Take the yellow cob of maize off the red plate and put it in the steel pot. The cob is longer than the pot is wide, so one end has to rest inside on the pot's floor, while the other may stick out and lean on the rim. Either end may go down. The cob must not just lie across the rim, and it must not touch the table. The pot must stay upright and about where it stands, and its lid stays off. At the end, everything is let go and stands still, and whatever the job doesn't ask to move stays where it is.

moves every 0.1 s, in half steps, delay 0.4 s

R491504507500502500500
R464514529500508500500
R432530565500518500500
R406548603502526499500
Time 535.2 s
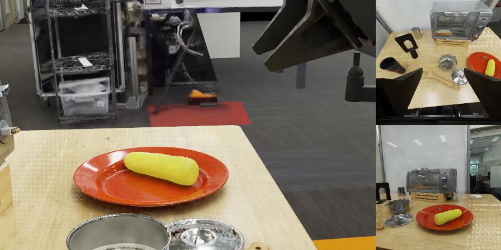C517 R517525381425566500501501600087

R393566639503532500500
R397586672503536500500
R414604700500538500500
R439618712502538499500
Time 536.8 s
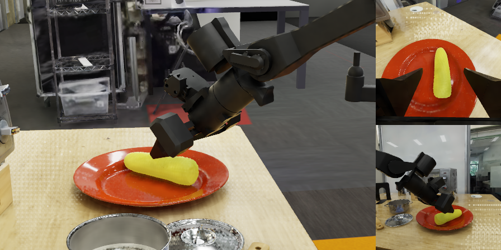C517 R491578469441568543557498582087

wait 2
R497510502501498502483
R494522505501498502483
R492530506500498500495
R492532506502498499507
R492526509
R492526506500500500484
R492528506500500500484
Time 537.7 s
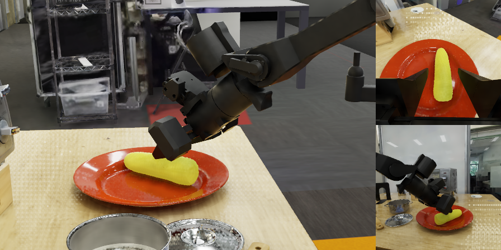C517 R490581470440567543557498582072

R494522505500500500493
R495510504500500500469
R498502501500500500460
R500500500500500500475
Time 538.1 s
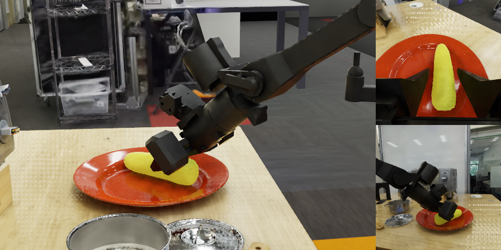C517 R489587471439567543556497583044

R500500500500500500485
R500502500500500500485
R500500500500500500485
R497486487499498498490
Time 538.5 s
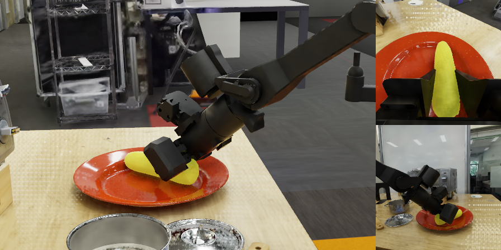C517 R488588471439567543556497583028

R492470473498498497490
R483450447495496491490
R477438426494494487490
R481436415493494485490
R486438412493492485490
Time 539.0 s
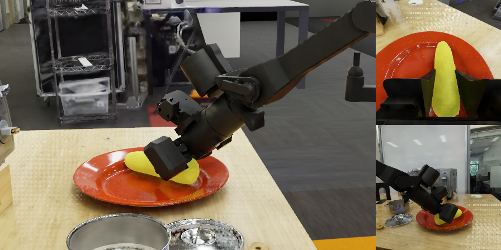C517 R488586469440568542555497584028

R496440411496492485490
R501440412498494484490
R511440412498494484490
R516440411498492484490
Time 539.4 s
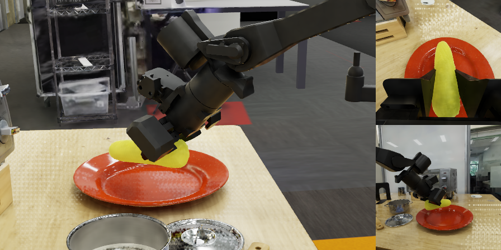C517 R483572451446576535550496587028

R524442414500492484490
R529442415500492484490
R536442417500492484490
R543440419500492484490
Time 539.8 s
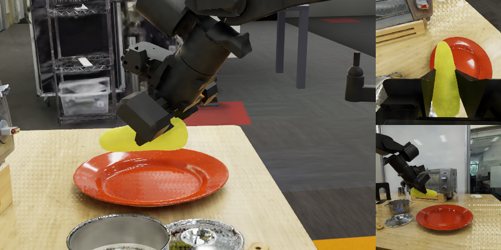C517 R485560433453583531545491589028

R551444423503492485490
R555446425505492483490
R532466457503496490490
R511488488
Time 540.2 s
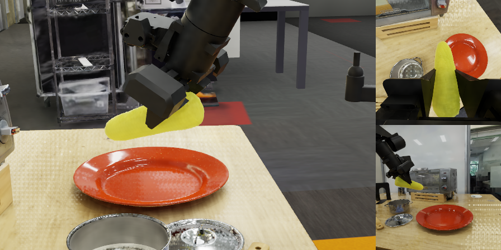C517 R491550419460587530539487591028

hold
hold
hold
hold
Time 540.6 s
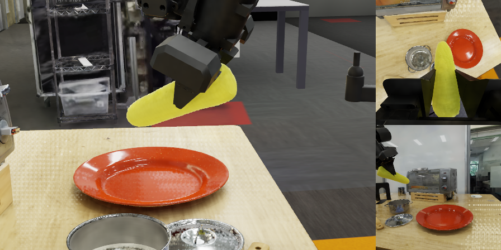C517 R498542410465589530535483592028

hold
R478542482494494492490
R440636438478482476490
R423712400466474463490
R446690410469476468490
R479592455485488484490
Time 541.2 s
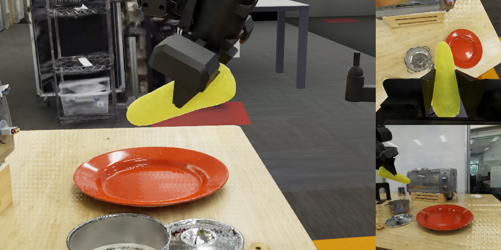C517 R497544409466589530535483592028

R494514492
R497494502
hold
hold
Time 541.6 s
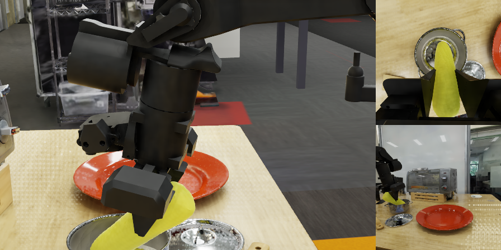C517 R486578393482598507518496598028

hold
hold
R497504500503500500490
R494510499
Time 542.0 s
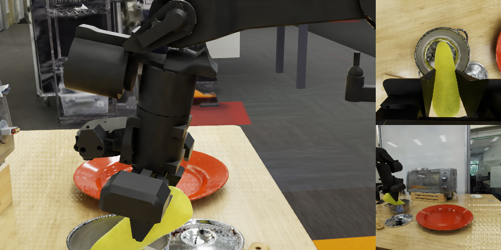C517 R486577393482598508518496598028

R496506498501502502525
R498502501500502500525
R500500503500500500520
hold
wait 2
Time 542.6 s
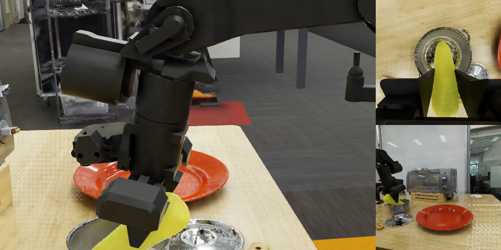C517 R485579393482598509519495598053

hold
hold
R510482497
R519462495
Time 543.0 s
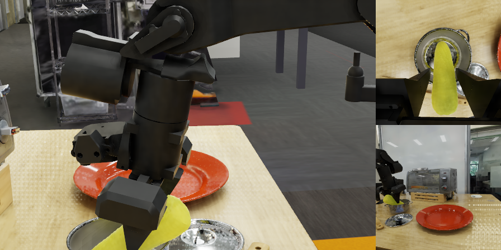C517 R485579393482598509519495598052

R531434493501500504534
R539416492501500507534
R546408494502500512521
R547408495501500514500
R527444499500500510500
R510482500
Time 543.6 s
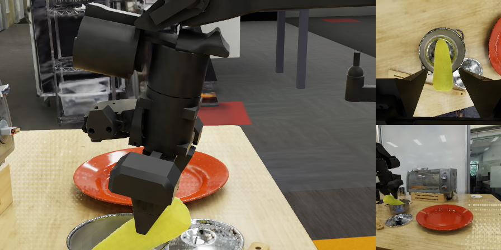C517 R492565392478597509518495598087

hold
hold
hold
hold
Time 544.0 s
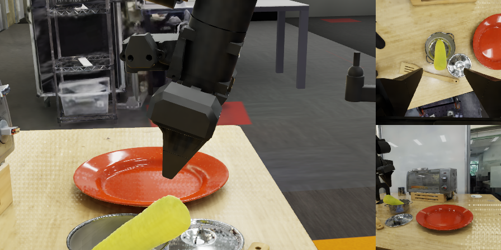C517 R496555391473596509519496598086

hold
hold
hold
hold
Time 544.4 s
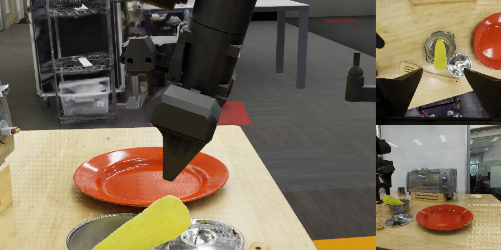C517 R496555391473596509519496598086

hold
hold
hold
hold
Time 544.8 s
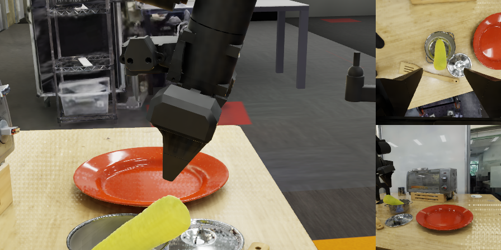C517 R496555391473596509519496598086

hold
hold
hold
hold
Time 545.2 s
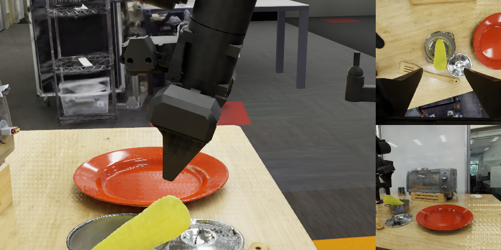C517 R496555391473596509519496598086

done
